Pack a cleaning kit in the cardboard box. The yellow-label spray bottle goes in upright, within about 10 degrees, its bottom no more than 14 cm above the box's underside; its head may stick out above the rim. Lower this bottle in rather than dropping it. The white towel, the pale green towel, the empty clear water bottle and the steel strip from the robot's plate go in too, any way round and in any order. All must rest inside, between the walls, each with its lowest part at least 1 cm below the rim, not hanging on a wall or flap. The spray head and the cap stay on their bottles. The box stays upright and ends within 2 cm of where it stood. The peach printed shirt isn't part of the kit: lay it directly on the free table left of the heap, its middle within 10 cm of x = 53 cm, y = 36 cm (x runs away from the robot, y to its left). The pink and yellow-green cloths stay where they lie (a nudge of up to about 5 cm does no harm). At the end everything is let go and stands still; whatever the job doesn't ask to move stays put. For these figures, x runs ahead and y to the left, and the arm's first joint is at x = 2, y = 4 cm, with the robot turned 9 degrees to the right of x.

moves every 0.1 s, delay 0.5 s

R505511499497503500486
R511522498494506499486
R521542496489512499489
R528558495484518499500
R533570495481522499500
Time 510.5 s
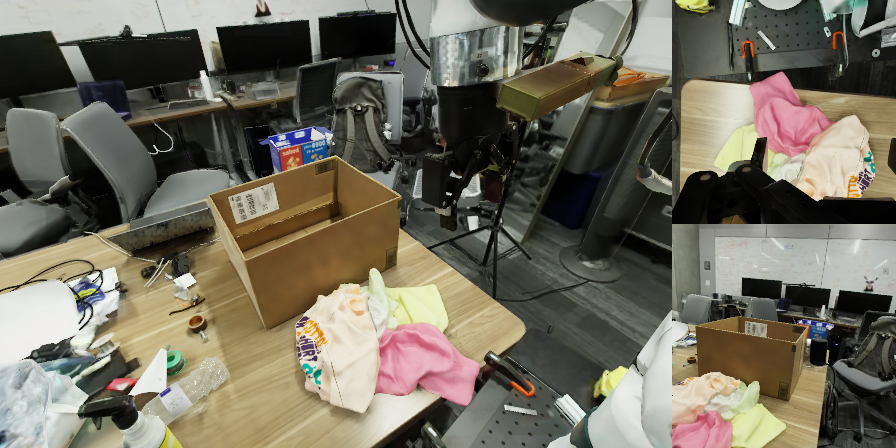C535 R542566337514599490418505442083e617510262

R534576495480524500500
R533579494480524500500
R532579493480525499500
R532578492480525499500
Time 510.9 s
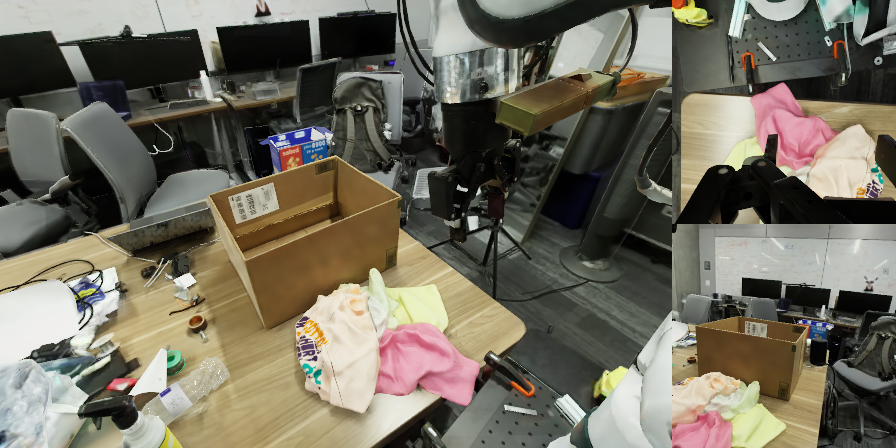C535 R546573337516597483416504447069e617509262

R532577492479525499500
R531577493479525499500
R531577494479525498500
R531578495479524498500
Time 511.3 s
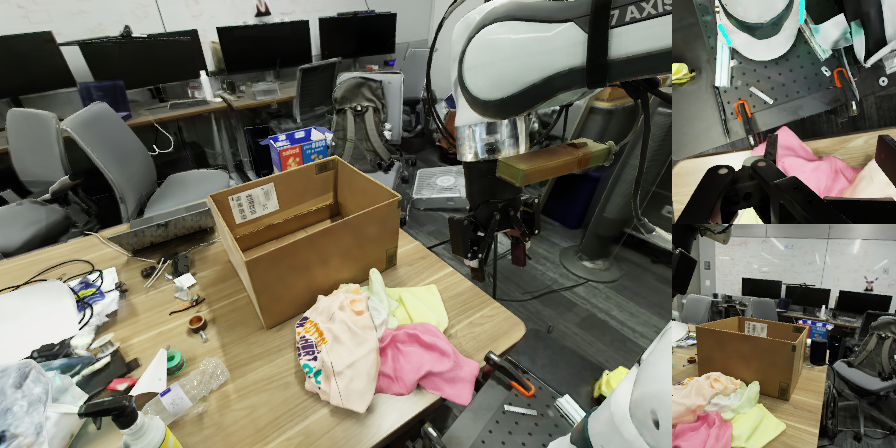C535 R558594335512591461406498466069e613507265

R532578495478524498500
R527577494480521499500
R523576493483518499500
R515572491488512499500
